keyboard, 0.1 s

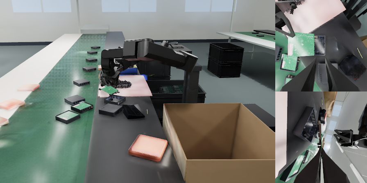R -212 556 1647, 27 20 -94, 27 -96 -13, 2. L -150 503 1516, 20 91 37, 89 0 -46, 24. Camera 650, 0 34 94, 100 0 0

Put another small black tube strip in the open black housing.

R> d2 f1 x2 L> r1 x1
